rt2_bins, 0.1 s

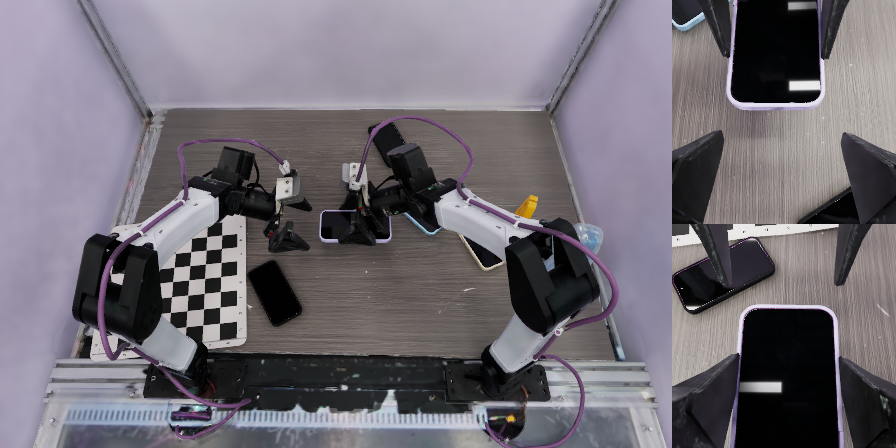R 294 2 146, 0 90 -43, 100 0 -1, 75. L 288 79 144, 0 -90 -43, -100 0 1, 90. Camera -175 -8 956, 50 3 -87, 1 -100 -2

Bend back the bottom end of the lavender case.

0 128 128 128 128 128 128 157 130 126 127 129 128 128 0
